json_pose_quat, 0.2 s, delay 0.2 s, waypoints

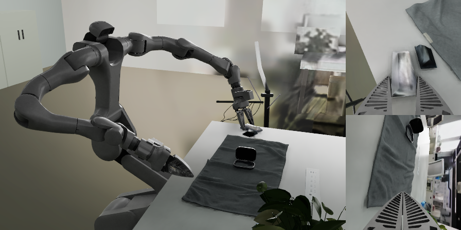R 254 -270 102, 85 22 -48, 46 13 88, 0. L 348 528 17, 38 -22 -90, -50 -87 0, 68. Base. Camera 632 -1476 811, -33 88 -34, 94 35 0
{"right": {"position": [0.254, -0.270, 0.102], "rotation": [0.314, 0.523, 0.682, 0.404], "gripper": 0.000}, "left": {"position": [0.348, 0.528, 0.017], "rotation": [0.058, 0.941, -0.253, 0.218], "gripper": 0.068}, "base": [0.000, 0.000, 0.000]}

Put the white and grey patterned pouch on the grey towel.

{"right": {"rotation": [0.314, 0.522, 0.681, 0.406]}, "left": {"position": [0.347, 0.528, 0.017], "rotation": [0.060, 0.941, -0.252, 0.218], "gripper": 0.056}, "base": [-0.001, 0.000, 0.000]}
